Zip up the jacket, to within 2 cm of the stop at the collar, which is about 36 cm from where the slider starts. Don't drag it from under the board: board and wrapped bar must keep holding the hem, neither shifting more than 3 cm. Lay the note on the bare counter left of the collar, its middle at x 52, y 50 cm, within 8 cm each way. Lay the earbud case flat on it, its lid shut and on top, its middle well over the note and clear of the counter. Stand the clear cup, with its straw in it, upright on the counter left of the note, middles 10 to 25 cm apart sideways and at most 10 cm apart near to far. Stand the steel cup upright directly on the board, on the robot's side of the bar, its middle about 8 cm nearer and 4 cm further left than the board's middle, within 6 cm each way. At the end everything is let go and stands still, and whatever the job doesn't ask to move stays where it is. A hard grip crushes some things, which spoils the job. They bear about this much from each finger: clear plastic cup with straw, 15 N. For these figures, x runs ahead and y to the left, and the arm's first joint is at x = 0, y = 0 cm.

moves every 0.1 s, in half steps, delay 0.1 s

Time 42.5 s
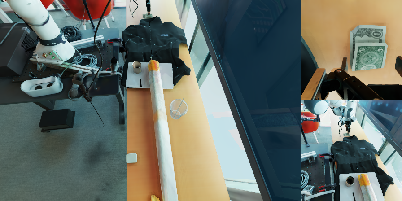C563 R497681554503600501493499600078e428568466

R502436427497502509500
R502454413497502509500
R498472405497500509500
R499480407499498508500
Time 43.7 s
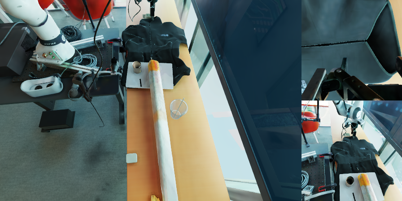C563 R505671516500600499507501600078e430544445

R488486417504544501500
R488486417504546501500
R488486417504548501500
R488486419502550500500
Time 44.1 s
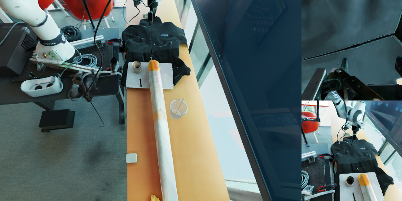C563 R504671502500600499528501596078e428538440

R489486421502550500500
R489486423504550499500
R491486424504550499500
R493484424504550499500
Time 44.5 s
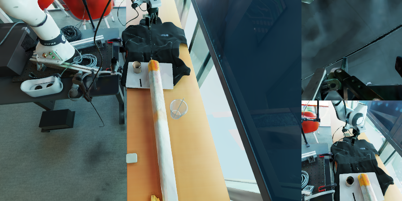C563 R503671487500600498551501586078e426532436

R495484424504550499500
R496486426504552499500
R496486428504552499500
R498486427504550499500
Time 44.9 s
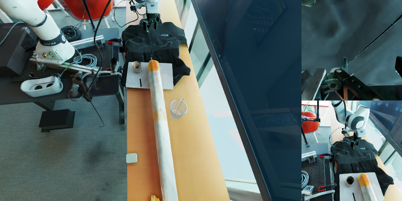C563 R502671472500600498571501570078e423528432

R498486429504550499500
R500488429504550499500
R503488431504550499500
R503488431504548497500
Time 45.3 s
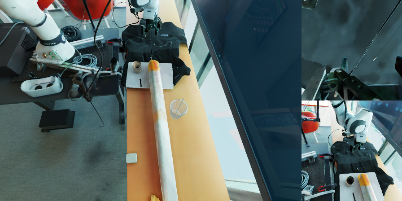C563 R501670458499600498587502550078e421525428

R505488430506546497500
R505488430506546497500
R505490430504544497500
R507492432504542497500
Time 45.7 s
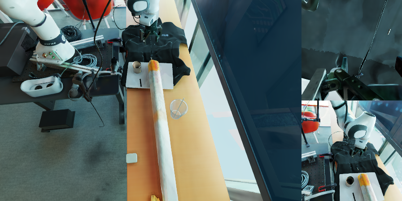C563 R500670444499600498596501527078e419523425

R508492460504528499500
R511496468504522499500
R514496475504518497500
R514498475504516497500
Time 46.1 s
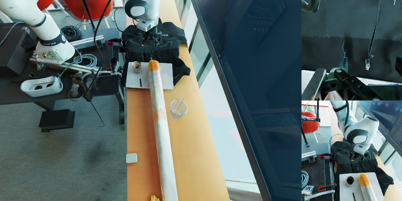C563 R499671433499600498599501512078e419522422

R515498483504514497500
R516498487504510497500
R517500493506506497500
R518500497506504497500
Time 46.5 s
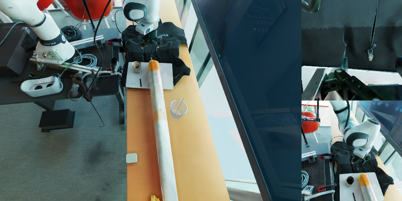C563 R499671427499600498600501505078e419522421

R518502499
R518502499
R520504501
R520504501504500499500
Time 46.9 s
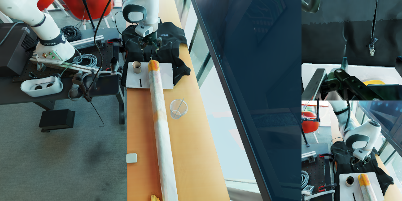C563 R499672425500600498600500502078e419522420

R521504505
R522504509
R523504514
R523504516504496499500
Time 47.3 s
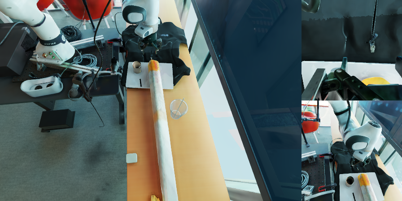C563 R499672423500600498600500501078e419522419

R523504514504496499500
R521504515
R516506511
R510506509
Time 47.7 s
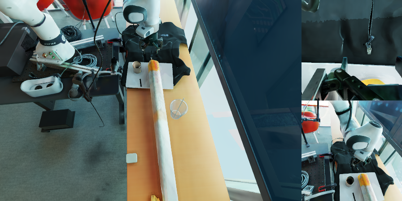C563 R501672424500600500600500502078e419522419

R503504504
hold
R498498498
R496496499
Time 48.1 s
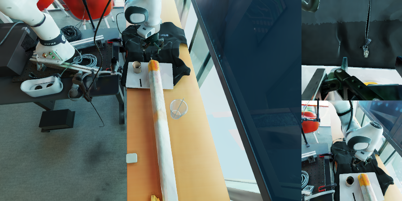C563 R502673425500600500600500503078e420524419

R496496499
R496496499
R496496499
R496496499
R496496499
R498496498
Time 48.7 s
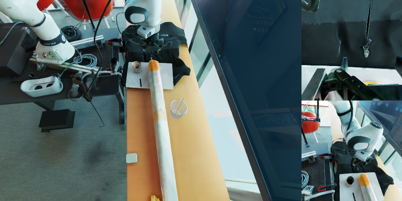C563 R502673425500600500600500502078e420524419

R498496498
R498496498
R498496498
R498496498
R498496498
R498496498
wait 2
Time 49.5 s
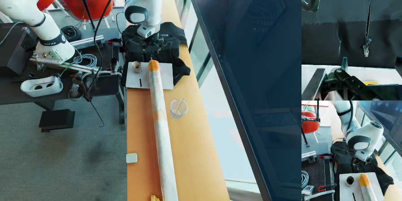C563 R502672425500600500600500502078e420523419

hold
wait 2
R496518503500500500460
R494530503500500500460
R497534505500500500460
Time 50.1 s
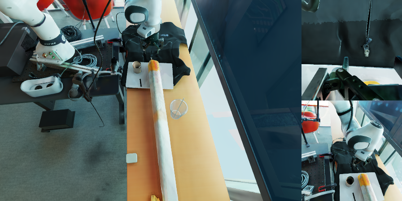C563 R501673425500600500600500503070e420523419

R501540504500500498460
R507542503502500498469
R511542502501500496478
R514538502501500494488
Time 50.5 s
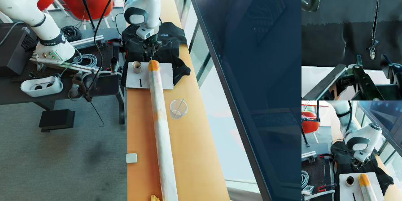C563 R499675425498600500600502503031e421524420

R516536501
R516536501
R517536503
R519534503
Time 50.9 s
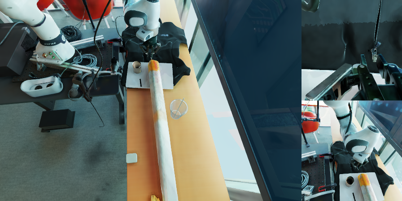C563 R499678425498600500600502503024e423526420

R519530503
R521524503
R521520503
R521518503
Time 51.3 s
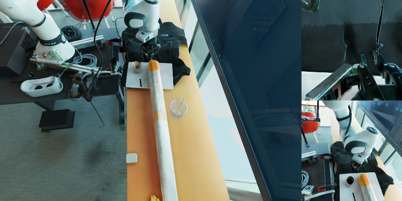C563 R498680425498600500600502503024e423527420

R521518503
R521518503
R518518501
R514514500
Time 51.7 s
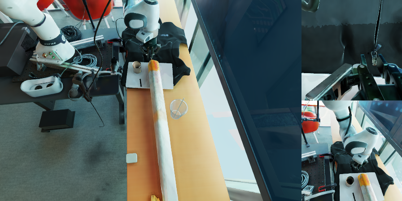C563 R499681425500600500600500503024e424528420

R510508500
R506502499
hold
R500496498
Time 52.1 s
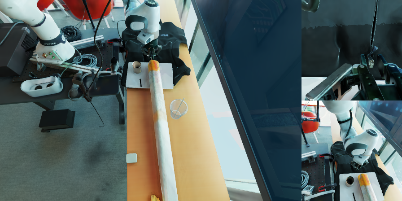C563 R501683425501600501600499503024e426529420

R498496498
R496496499
R496496499
R496496499
R496496499
R496496499
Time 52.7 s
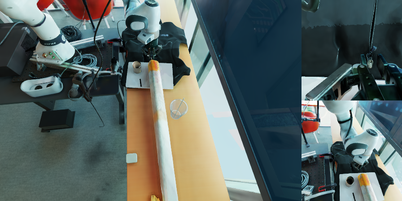C563 R501683425501600500600499503024e426529420

R496496499
R496496499
R496496499
R496496501
R496496501
R496496501
R496496501
R496498501
R494498501
R494500501
R496500501500500502477
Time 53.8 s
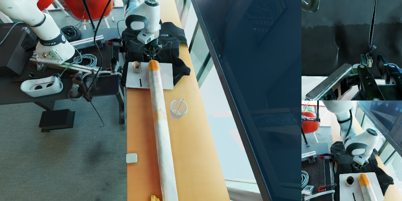C563 R501682425501600500600499503024e425529420

R498500500500500502477
R498500500500500502480
R498500500500500502489
R498500500500500502491
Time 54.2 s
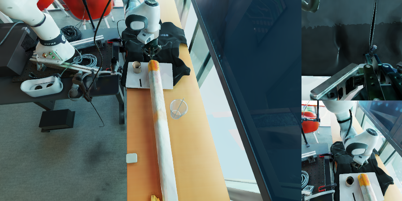C563 R501682425501600500600499503009e425529420

R498500500500500502492
R498500500500500502492
hold
hold
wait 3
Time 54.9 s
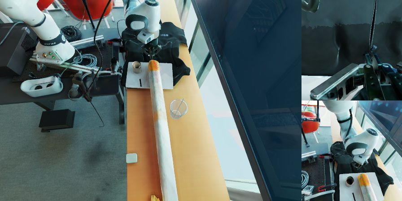C563 R501682425500600500600500503009e425529420

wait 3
R497502521
R497500541
R497500567
R496498588
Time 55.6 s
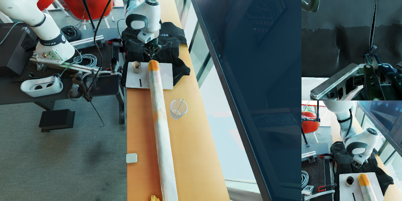C563 R501682427500600500600500503009e425529421

R496498598
R497498602
R496498600
R498498598
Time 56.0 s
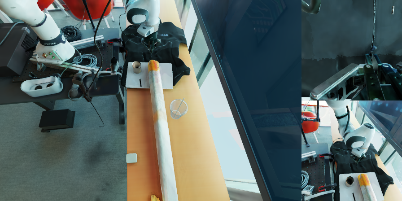C563 R500682440500600500600500503009e425529426

R500500597
R500500597
R502502597
R502504599
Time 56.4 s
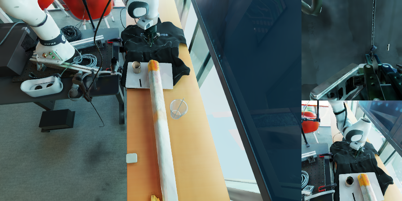C563 R499680454499600500600501504009e424529432

R505506601
R507510602
R507512602
R507514604
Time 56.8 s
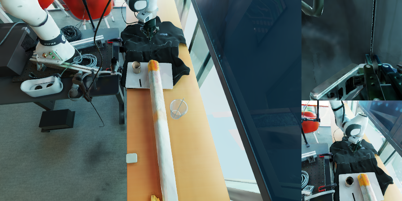C563 R498679467499600500600501504009e423529438

R509514604
R510516606
R510516606
R510516608
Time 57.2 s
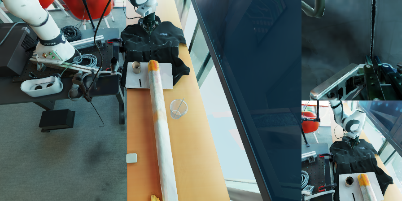C563 R498678480499600499600501504009e422531444

R510516608
R512516606
R511516602
R513516599
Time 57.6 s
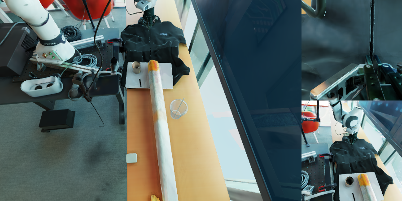C563 R497678493499600499600501504009e422534449

R514516593
R512516585
R513518567
R514518559
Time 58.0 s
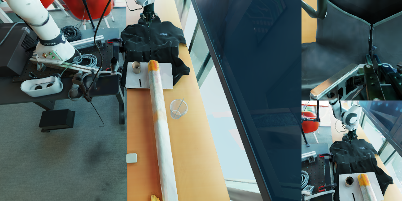C563 R497677504499600499600501504009e422537454

R515518552
R515516550
R516516546
R516516546504504497492
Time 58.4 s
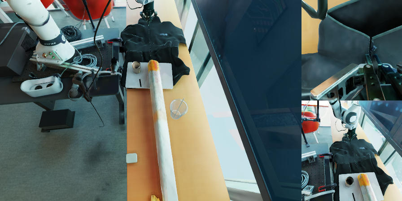C563 R496678508498600498600502504009e422538456

R516516544503504495492
R516516546503502495492
R516514546503502495492
R517514540503502495492
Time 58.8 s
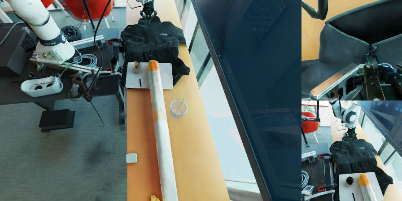C563 R496678511498600498600502504009e422539457

R515516532503502495492
R517516528503502495492
R516516524503502495492
R516514524503502495492
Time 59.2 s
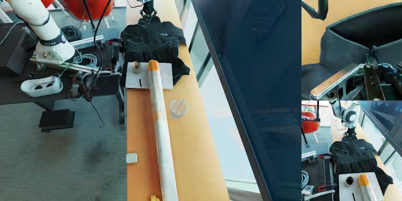C563 R496678513498600498600502504009e422540458

R516514524503502495492
R516514522503502495492
R517510517
R516506510
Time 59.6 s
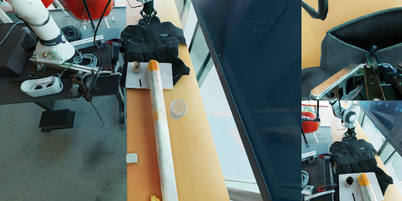C563 R496679515499600498600502503009e422541459

R515502504
R512500500
R510502500
R506504499
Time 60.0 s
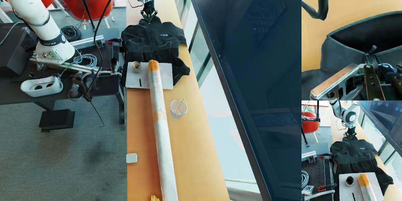C563 R498679516500600499600500502009e422542460

hold
hold
hold
hold
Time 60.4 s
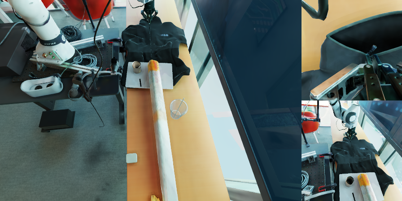C563 R498680516500600500600500502009e422543460

hold
hold
hold
hold
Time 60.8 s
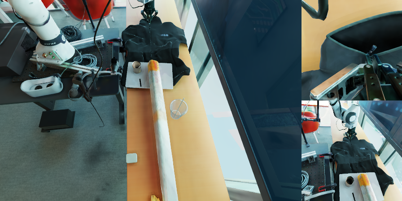C563 R499680516501600500600499502009e422543460

hold
hold
R498498498500498502540
R498498498500498502540
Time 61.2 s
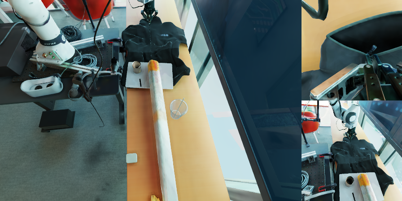C563 R499680516501600500600499502010e422543460

R498498498500500502540
R493500497500500502540
R492500499500500502537
R490500502500500502528
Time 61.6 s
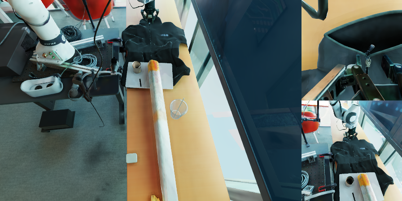C563 R500680515501600500600499503043e422543460

R490500500498500502519
R491500497498500502510
R493500497
R495500495
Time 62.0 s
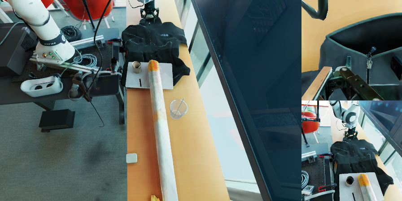C563 R499680516501600501600499503067e422543460

R495500495
R495498495
R495498497
R497498496
hold
R500476498
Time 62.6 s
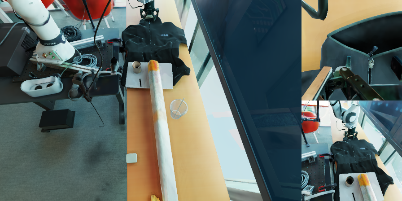C563 R498680516500600500600500503067e422543460

R500454498
R502418477500492500500
R503388457500484500500
R500396429500474500500
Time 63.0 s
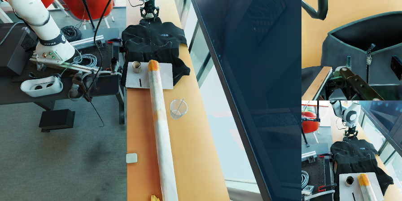C563 R499675515500600500600500505067e421540458

R497418409500468500500
R491448398500462500500
R488472394500460500500
R489482398500458500500
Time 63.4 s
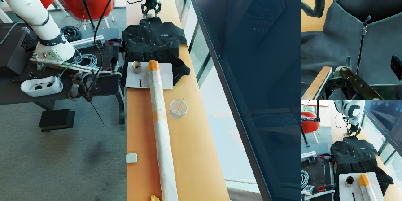C563 R501664503500600500598501520067e419531451

R494484404502456498500
R499482407503454495500
R501480409503454495500
R501480409503454495500
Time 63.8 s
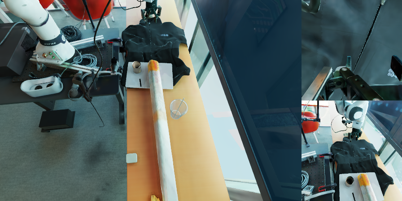C563 R501663488498600499592503540067e418527444

R501478409503454495500
R503478408503454495500
R503478408503454493500
R505478408503454493500
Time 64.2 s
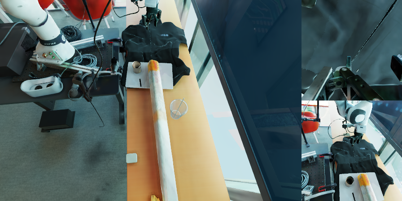C563 R502662473497600499580503559067e418523436

R505480410503452493500
R505480410503452493500
R507480410503452493500
R507480410503454493500
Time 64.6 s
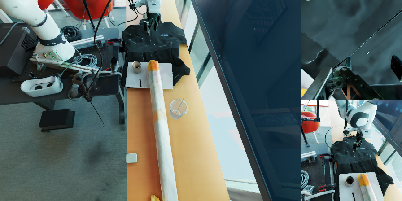C563 R503661459497600499564502576067e417521430

R507478410503454493500
R509478409503454493500
R509478409501454494500
R511480409501454494500
